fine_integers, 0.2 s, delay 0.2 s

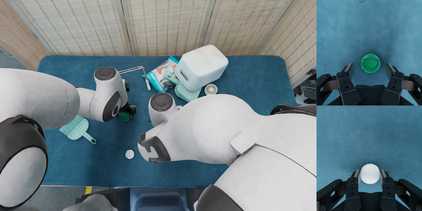R 326 -54 38, -1 -2 -100, -99 -14 1, 35. L 410 126 36, -11 0 -99, -3 -100 0, 61. Camera 118 -34 864, 37 -1 -93, -7 -100 -2
32634,-5438,3818,23583,-20495,73,3550,40958,12576,3614,-31343,458,1694,6074

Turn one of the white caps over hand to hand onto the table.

33210,-5346,2802,23816,-20415,65,18,40888,12394,2210,-31386,418,1831,6057
